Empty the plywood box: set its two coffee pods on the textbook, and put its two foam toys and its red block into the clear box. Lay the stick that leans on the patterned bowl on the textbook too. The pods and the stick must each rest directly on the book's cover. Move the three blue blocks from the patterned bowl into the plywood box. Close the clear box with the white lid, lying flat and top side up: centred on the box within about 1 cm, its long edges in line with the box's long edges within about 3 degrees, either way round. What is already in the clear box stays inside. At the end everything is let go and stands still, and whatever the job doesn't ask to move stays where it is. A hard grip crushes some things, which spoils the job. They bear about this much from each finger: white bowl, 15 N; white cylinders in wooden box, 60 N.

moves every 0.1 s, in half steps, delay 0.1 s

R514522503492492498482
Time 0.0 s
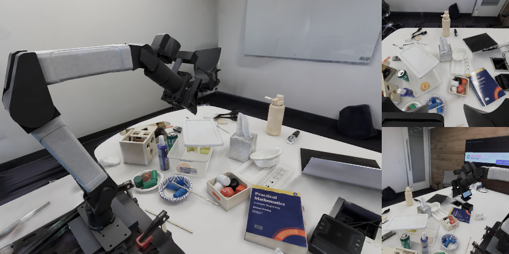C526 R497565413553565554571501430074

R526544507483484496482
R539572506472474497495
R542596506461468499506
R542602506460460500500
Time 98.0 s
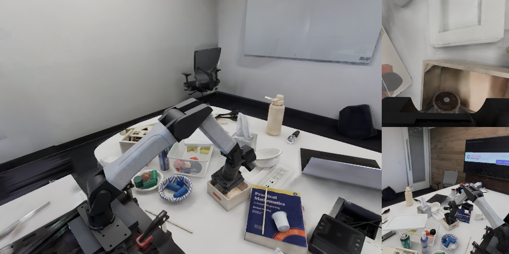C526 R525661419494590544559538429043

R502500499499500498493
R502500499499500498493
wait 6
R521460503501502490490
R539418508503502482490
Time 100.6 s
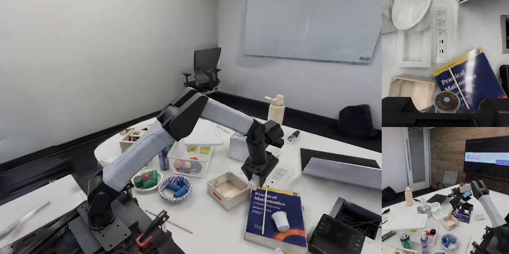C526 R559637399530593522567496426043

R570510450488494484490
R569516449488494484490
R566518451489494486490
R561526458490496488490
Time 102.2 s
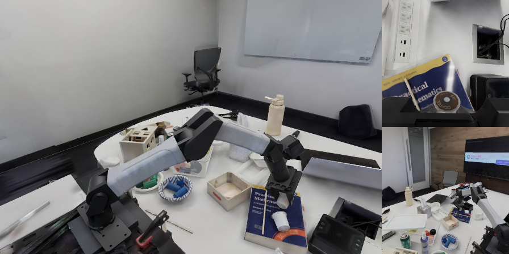C526 R580646385545588512568475431043

R495524496502500506490
R496520498
R498514497
R499508498
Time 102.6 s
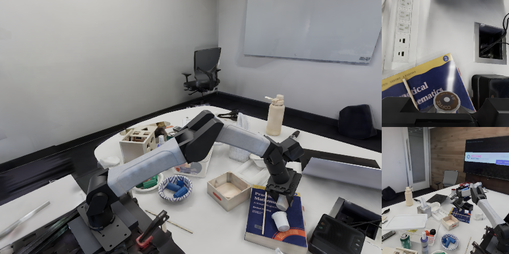C526 R580649385544589512568476431043

R499506498
R499506498
R499506498
R498504501
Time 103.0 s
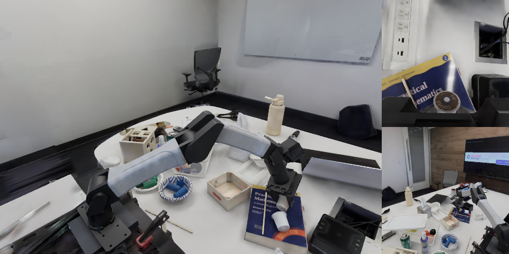C526 R580649384544589512568476431043

hold
R499500506
R500498504
R500498504
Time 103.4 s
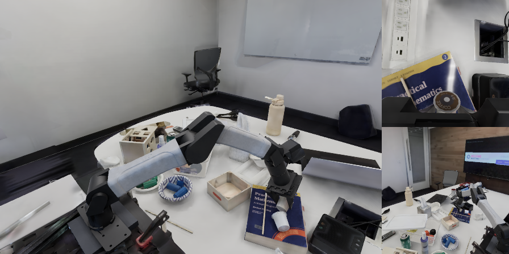C526 R580650384543589512568476431043

R499500503
hold
hold
hold
R498502501500500500514
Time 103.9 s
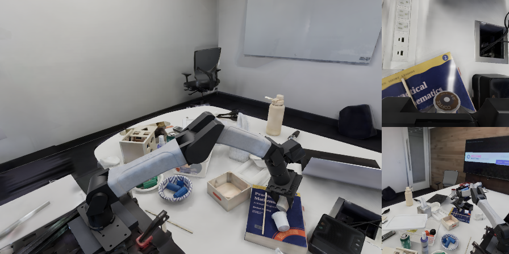C526 R580649384543589513568477431043

R498502501500500500510
R498502501500500500507
hold
hold
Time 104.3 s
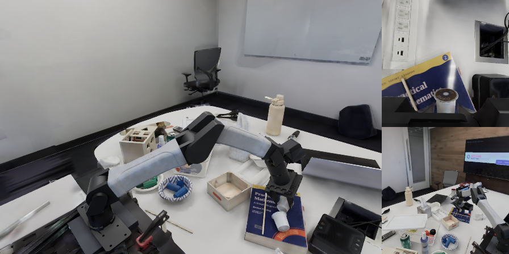C526 R580649384543589513568477431050

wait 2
R497502499
R500462504503500498500
R504422510506498494500
R495400515510496496500
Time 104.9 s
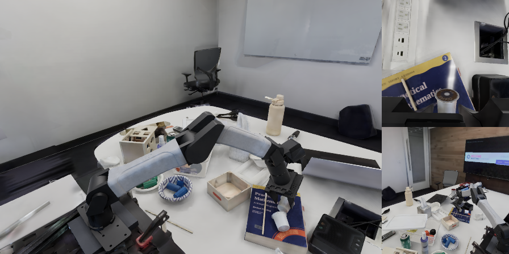C526 R581649384544589513568477431052

R491374520513494499500
R478368528514500496493
R464378537515508493493
R455402534513514494500
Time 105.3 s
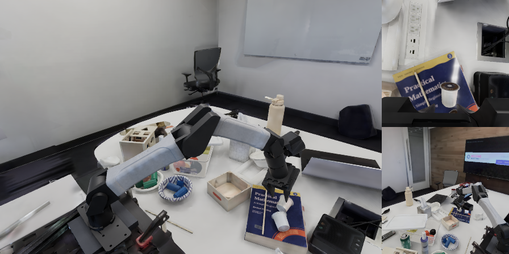C526 R575640385539591516570483431045

R443428541512520497500
R432448546510526501500
R425456543510530501500
R428454539509534499500
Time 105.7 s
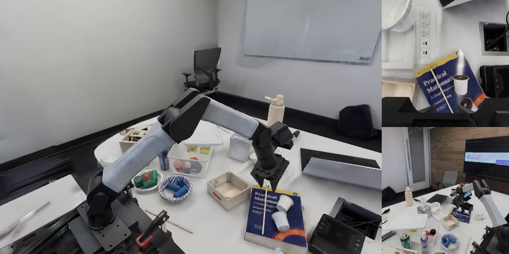C526 R564635391538591518564488424045

R430448535508538497500
R433446533508538495500
R434448535510540494500
R432454534508540495500
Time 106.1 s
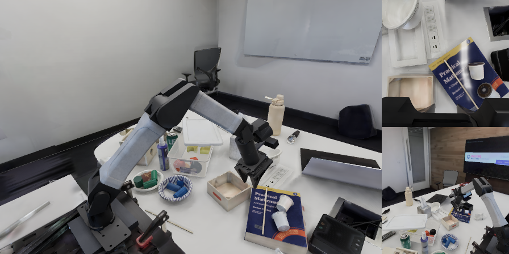C526 R552635396537592515555492417045

R433458533508540495500
R433460533508540495500
R433462533508540495500
R434462535510540494500
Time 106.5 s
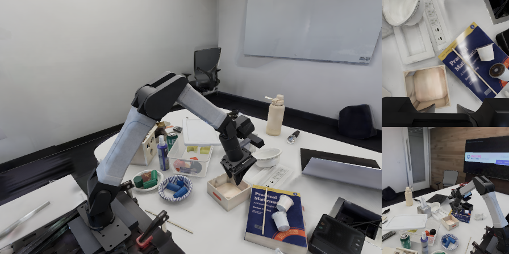C526 R536634403536593511539495408045

R436464537510540494500
R434466538510542494500
R436466537511542491500
R436468537511542491500
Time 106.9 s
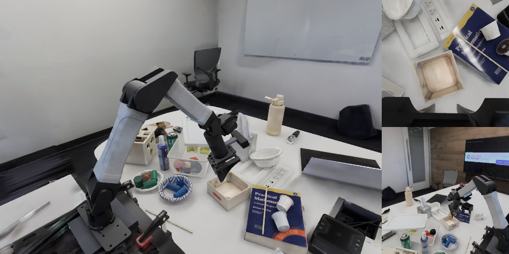C526 R523634408536593507523498403045

R436470537511542491500
R436472537512542492500
R434474535512542492500
R433476536512542492500
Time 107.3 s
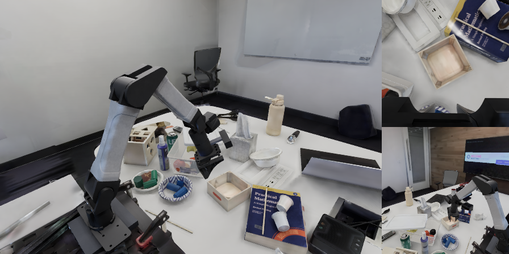C526 R510635414536593503507500400045

R432478534512542492500
R431482533510542494500
R431486530510542494500
R434490530509542492500
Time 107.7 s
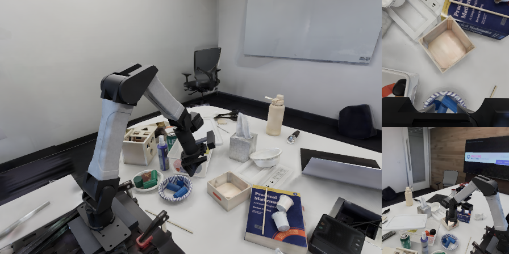C526 R498636419536593500493503400045

R459484521509534492500
R461490520509534492500
R452498521507534493500
R439508520503536493500
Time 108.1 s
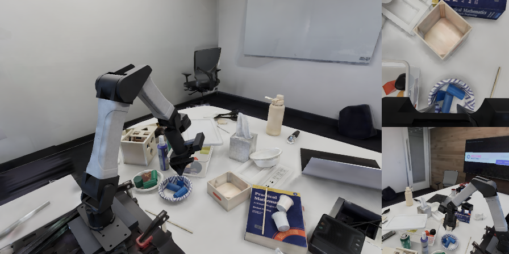C526 R486638423536593496476505403045

R450508518504528495500
R464520511501526494500
R472530501500522496500
R475536497498520497500
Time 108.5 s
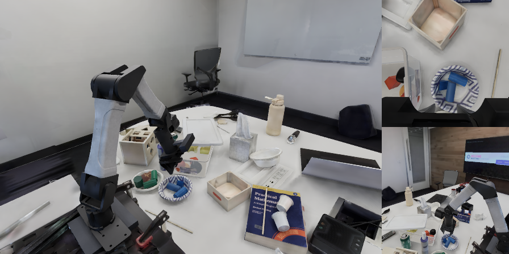C526 R478639428536593494467507406045

R474530500498514497500
R483520504500512496500
R494518502500510496500
R500518500500506496500
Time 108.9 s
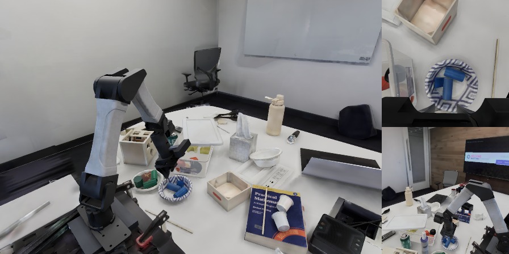C526 R473645428535593490460506409045

R503518498498504497500
R502518496
R503516498
R503516498
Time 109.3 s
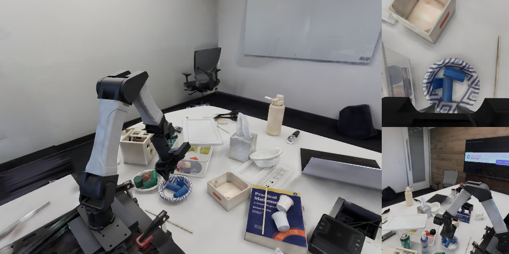C526 R473648428535593489458505409045

R503512498
R502506496
R502502496
hold
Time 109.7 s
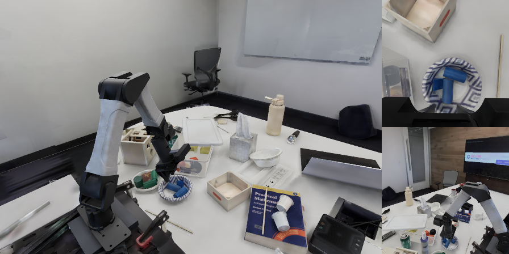C526 R473650428535593489458505409045

hold
R502500496
R499520491495504496500
R496536486493506500500
R495536484493506500500
R499532491496504500500
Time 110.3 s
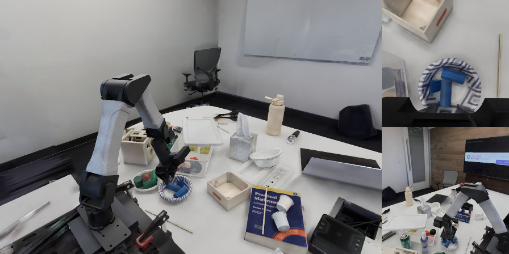C526 R473652427536592487457504410045

R503524501
R503524501
R503518501
R504516502501502497500
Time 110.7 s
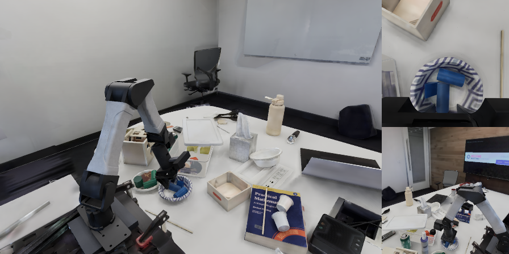C526 R473658425535592485455502411045

R505516504
R505516504
R505510504
R506506510502500496500
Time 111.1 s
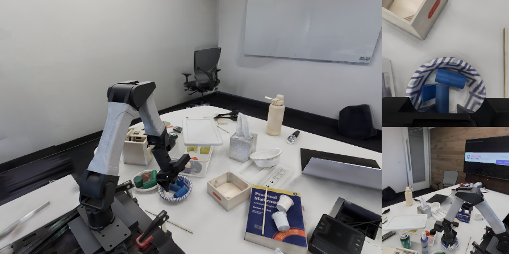C526 R473661425536592484455502411045

R509506513504500495500
R508506512
R504502510
R503498508
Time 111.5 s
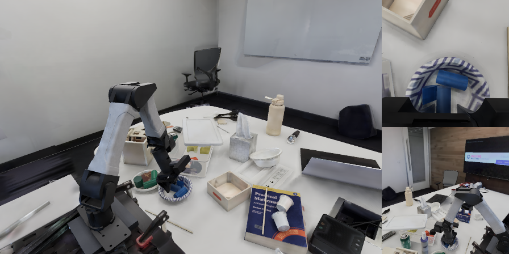C526 R474663425537592484454503411045

R504498510
R504498510
R504496510
R504496510
R502498511
R502498511
R504498510
R503496508
R503498505
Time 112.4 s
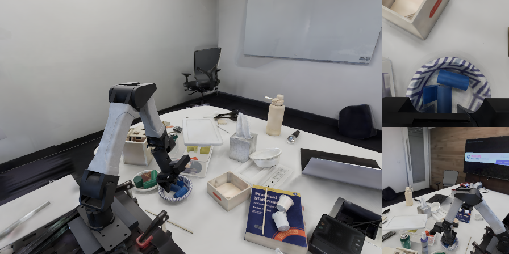C526 R474663426538591485455504411045

hold
hold
hold
hold
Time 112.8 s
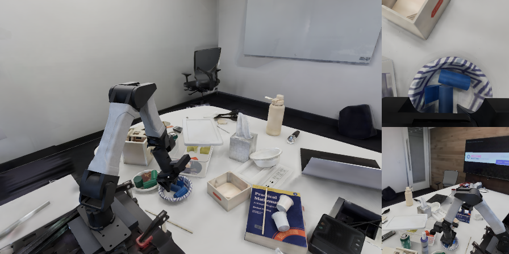C526 R474662426538591485455504411045

hold
R500500500500500500493
R500500500500500500493
R500500500500500500487
R500500500500500500487
R500500500500500500487
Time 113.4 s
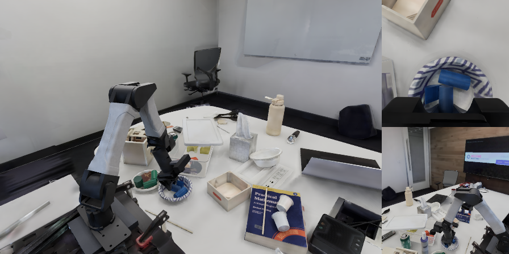C526 R474662426538591485455504411029

R500500500500500500487
R500500500500500500487
R500500500500500500487
R500500500500500500493
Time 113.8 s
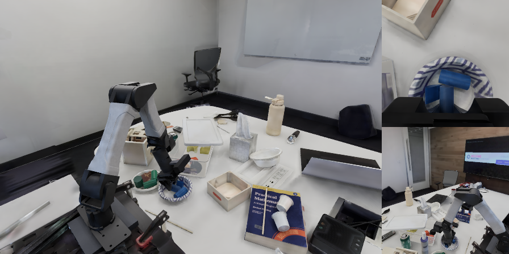C526 R474662427538591485455504411026

R500500500500500500493
R500500500500500500493
hold
hold
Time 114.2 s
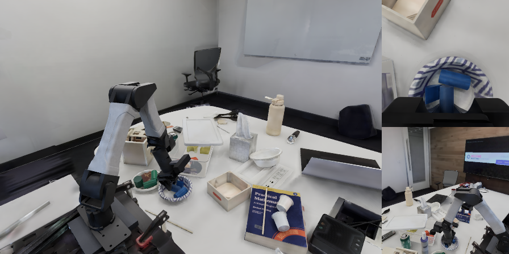C526 R474662427538591485455504411026

hold
R504466514509500499490
R507432529515500498490
R503410527516498499490
R498398523515498502490
R501390509509500504490
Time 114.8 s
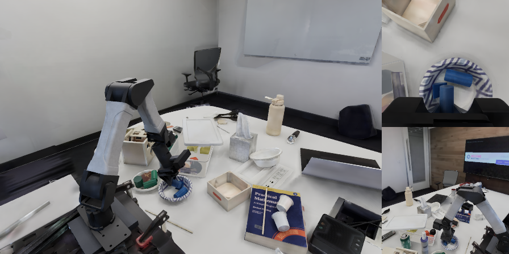C526 R475657429539591488455508411026

R504386495506500506490
R536390496507500503490
R570394505510500501490
R589422502507500500490
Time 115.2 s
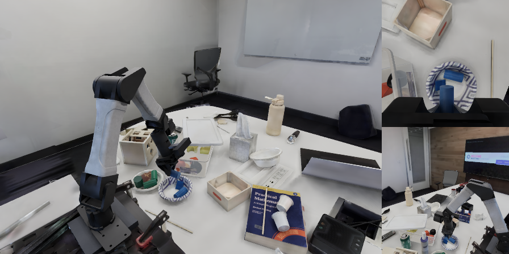C526 R477641427537592488454507412026

R587446492
R565464487499494503490
R563472488498492504490
R568480492499492506490
